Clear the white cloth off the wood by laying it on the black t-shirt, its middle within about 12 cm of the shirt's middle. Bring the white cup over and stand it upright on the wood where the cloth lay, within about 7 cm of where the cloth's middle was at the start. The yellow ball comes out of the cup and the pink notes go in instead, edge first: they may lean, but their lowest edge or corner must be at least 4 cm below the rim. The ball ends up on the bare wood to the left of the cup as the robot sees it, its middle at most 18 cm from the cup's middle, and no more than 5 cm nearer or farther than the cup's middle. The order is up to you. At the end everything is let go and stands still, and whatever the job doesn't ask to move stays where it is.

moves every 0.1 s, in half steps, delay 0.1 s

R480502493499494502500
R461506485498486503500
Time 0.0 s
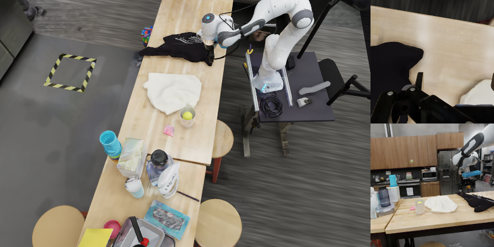C562 R552839548517598508499509400089e656739545

R425510472494474505500
R394514463493464507500
R361518452490454508500
R339524444487448508500
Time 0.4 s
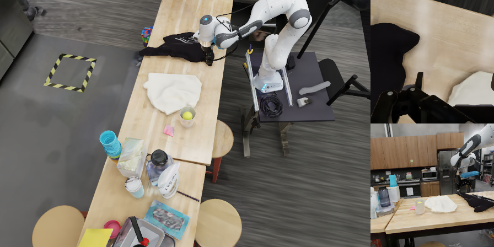C562 R542840543511599508514507401089e648739545

R327534438487444508500
R320542436484442509500
R333556439485448507500
R344566445488456506500
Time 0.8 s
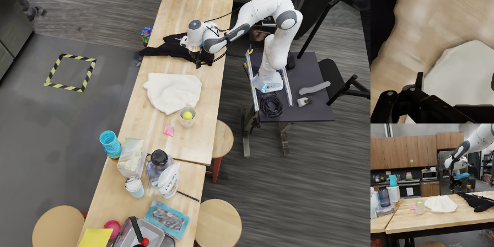C562 R522844536504600505538504407089e633741544

R368570455491466503500
R389568459491472503500
R415554468492480501500
R432540475493486503500
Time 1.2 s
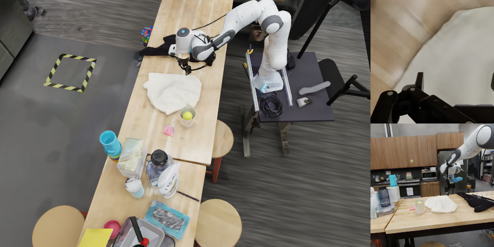C562 R503856530501600502554501416089e615748542

R454520482494490501500
R470506487496494502500
R481498489
R487496491
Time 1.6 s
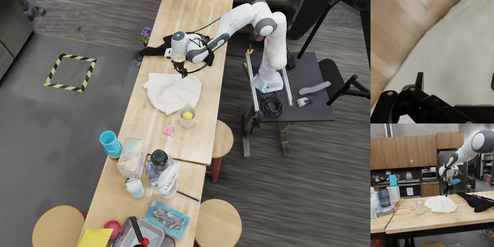C562 R499859528501600502556501417089e610751541

R490496493
R490498493
R492498494
R493500495
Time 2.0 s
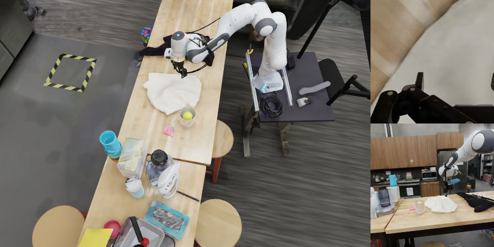C562 R498858528500600501557501418089e609751541

R497502498
hold
hold
hold
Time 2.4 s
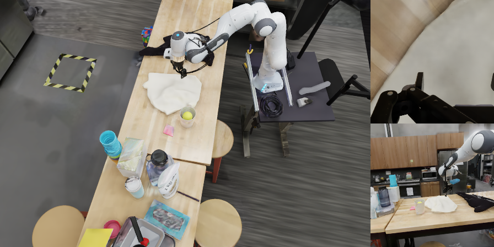C562 R498859527500600500557500418089e609751541

hold
hold
R495502504500500500460
R493506507500500500460
R490508508500500500462
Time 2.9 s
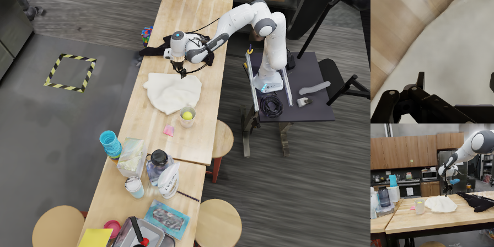C562 R498859527500600500557500418081e609751541

R488510511500500500472
R486512512500500500481
R485512514500500500491
R485512514
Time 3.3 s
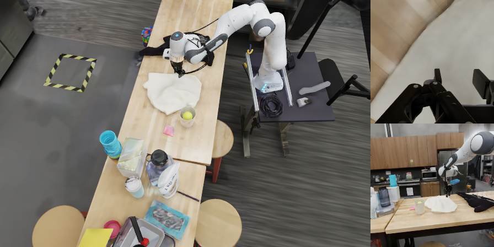C562 R496860528500600500558500418048e607752541

R485512514
R485510514
R486512512
R486512512
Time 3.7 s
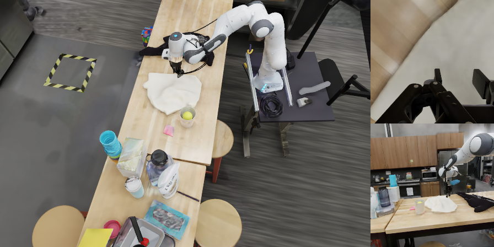C562 R494862529500600500558500418048e605753541

R489512512
R490514510
R493518510
R493516510
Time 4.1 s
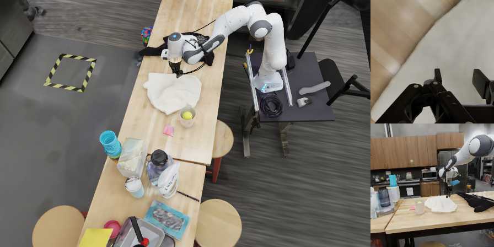C562 R493863530500600500558500418048e604754542

R496518509
R497518508
R497516508
R500518507
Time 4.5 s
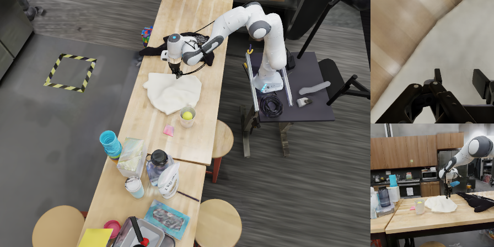C562 R493866530500600500558500418048e602756542

R500518507
R500518507
R501518508
R503520507
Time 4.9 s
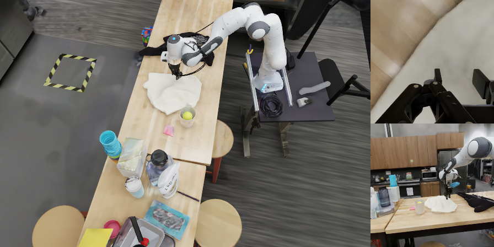C562 R492869530500600500558500418048e601756542

R504518508
R504518508
R504520508
R506518509
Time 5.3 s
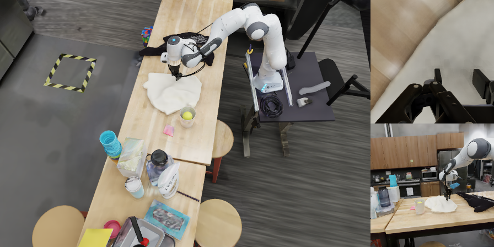C562 R492871530500600500558500418048e600757541

R506520509
R507522507
R507522507
R509528509
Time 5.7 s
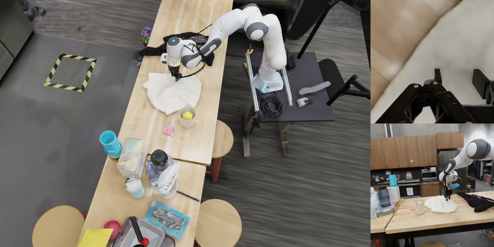C562 R491872530500600500558500418048e600758541

R509532509
R500500500
R500500500
hold
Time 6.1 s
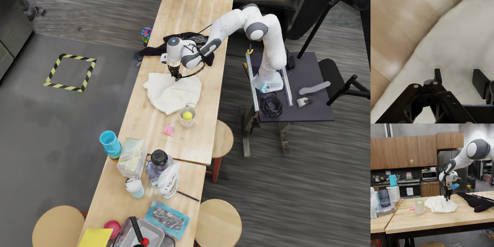C562 R491873530499600500558500418048e599758541

hold
R504508501
R504516501
R504518501
R504518501500500500460
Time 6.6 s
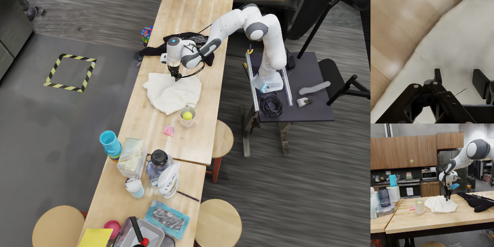C562 R491873530499600500558500418048e599758541

R503516500500500500460
R503516500500500500460
R503516502500500500464
R502516504500500500474
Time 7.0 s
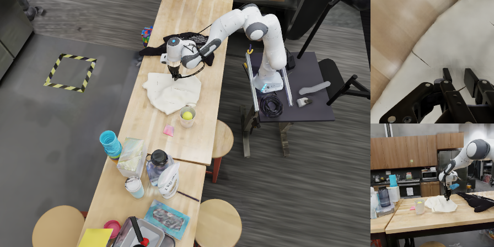C562 R491873529499600500558500418021e599758541

R504516505500500500484
R504514505500500500490
R504514505500500500490
R504514505500500500491
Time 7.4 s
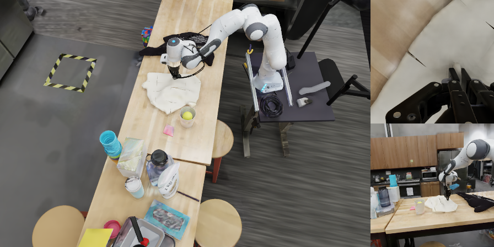C562 R491873529499600500558500418010e599758541

R504514505
R504514505
R504512505
R504512505
R504512505
R504512505
R504512505
R504512505
R504512505
R504512505
R504512505
R504512505
R504492508
R506472509
R506432512501502498491
R509396516
R513350519
R518318523501504498491
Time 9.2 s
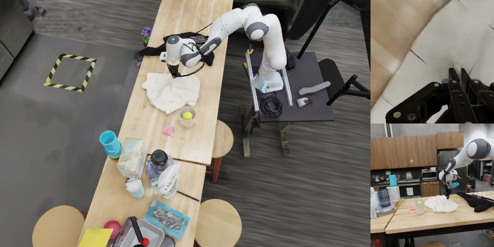C562 R490868530499600500557501418010e601757542

R524302529
R528298534500504497491
R533306550501506496491
R535316561499506494491
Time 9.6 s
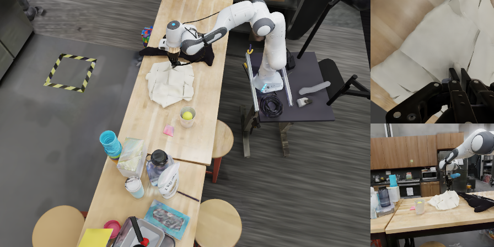C562 R490842533498600500556501417010e608751543

R538334585499506494491
R543350603499506494491
R547382628500508497491
R553408644500508497491
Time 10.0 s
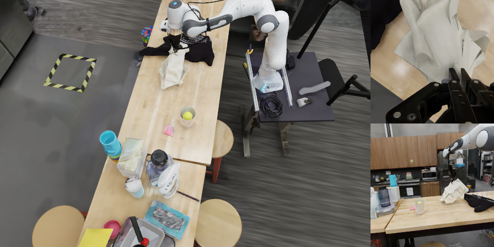C562 R493819546498600500553501416010e614748546

R558442655498508496491
R562466660498508496491
R560490659498508496491
R562506656498508496491
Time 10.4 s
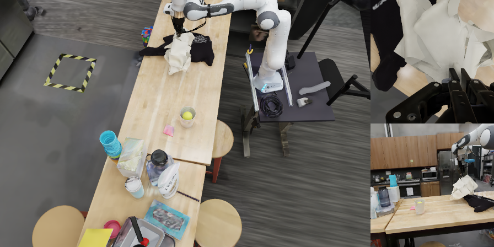C562 R499812574498600501549501413010e618747551

R562526648498506496491
R559538643
R549558639
R541572633
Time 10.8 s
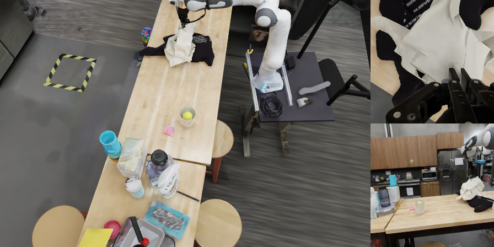C562 R506817596500600500547500412010e618747555

R536586627
R531594619
R527590602
R523586586
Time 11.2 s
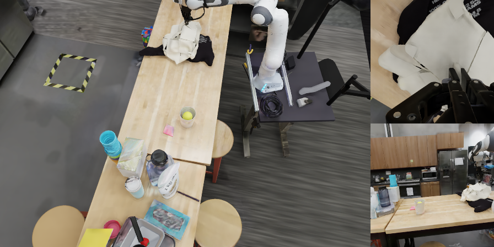C562 R512834618501600500547500412009e615749560

R517576566
R514568554
R514566544
R512568535
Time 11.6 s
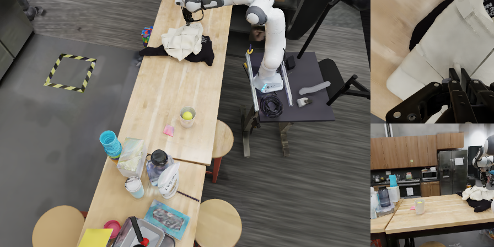C562 R513846629500600501547500412009e611752564

R513560524
R511550515
R508528506
R506510499
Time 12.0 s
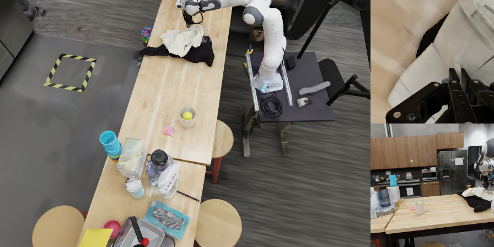C562 R514855632500600501548500412009e608755566

R506496495
R506490495
R506488495
R507488497
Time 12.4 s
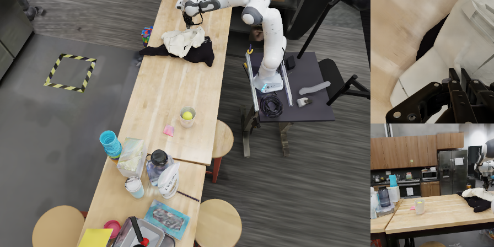C562 R514857633501600500547500412009e607755567

R507490497
R507492497
R507494497
R504498498
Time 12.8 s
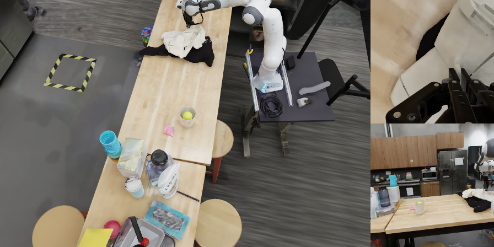C562 R515855632500600500547500412009e608755567

hold
hold
hold
hold
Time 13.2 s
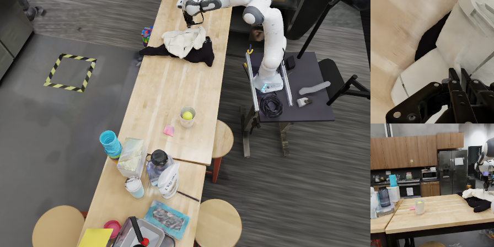C562 R515855632500600500547500412009e609754566

hold
hold
R499500502500500500532
R499500502500500500532
R499500502500500500531
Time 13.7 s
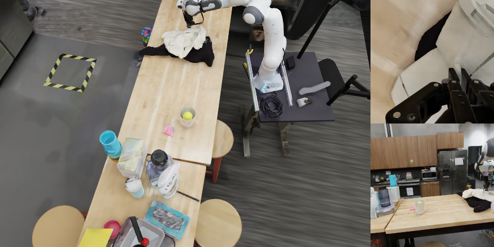C562 R515855632500600500547500412015e609754566

R499500502500500500522
R497500500500500500513
R498500499
hold
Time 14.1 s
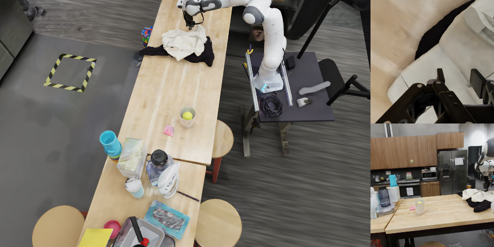C562 R515855632500600500547500412041e609754566

hold
hold
hold
hold
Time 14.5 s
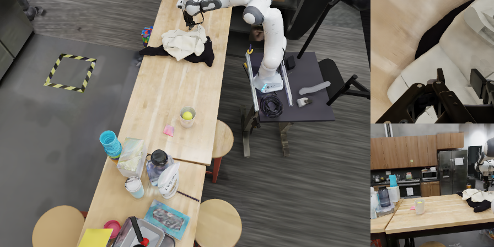C562 R515855632500600499547500412041e609754566

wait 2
R499480494
R500460486
R501420471
R504384456
R509352435
R512332423
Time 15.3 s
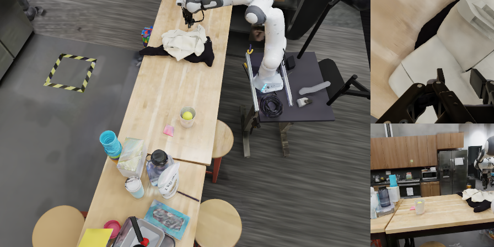C562 R513846629497600499548500413041e612752564

R516348394502504494500
R518370373502508494500
R519420347501510496500
R521460334499512494500
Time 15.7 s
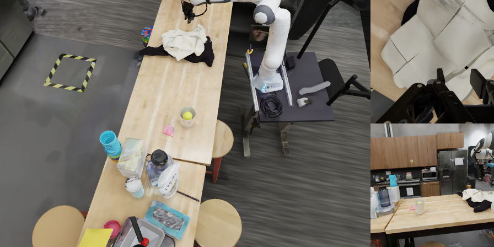C562 R512823612495600497548500412041e621746558

R526492326499512494500
R532506325499514494500
R531510326500514497500
R526510330500514500500
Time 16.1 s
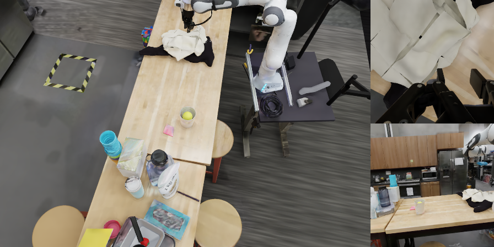C562 R511820585496600494545496411041e628743552

R523514331500514503500
R519516330500514503500
R517520329499514504500
R515522328498514503500
